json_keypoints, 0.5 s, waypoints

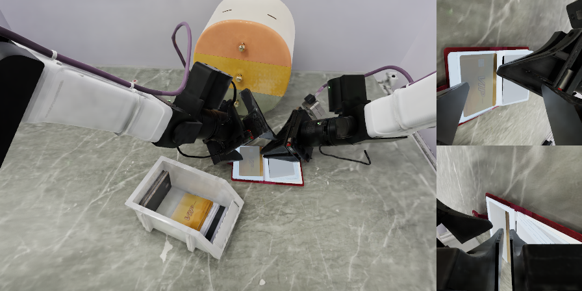R 398 -142 23, 41 69 -60, -6 -63 -77, 10. L 386 -105 55, 50 -64 -59, 0 -68 73, 91. Camera -14 -20 501, 66 -1 -75, 1 -100 3
{"right": {"points": [347.8, -224.9, 94.9, 398.5, -133.0, 34.9, 396.7, -151.9, 11.8]}, "left": {"points": [326.2, -29.3, 126.3, 385.6, -143.5, 95.9, 386.0, -67.5, 14.7]}}

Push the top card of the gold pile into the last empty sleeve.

{"right": {"points": [347.1, -225.3, 94.6, 397.6, -131.4, 37.3, 395.5, -150.7, 12.5]}, "left": {"points": [326.2, -29.3, 125.7, 385.5, -143.7, 95.4, 385.9, -67.2, 13.9]}}
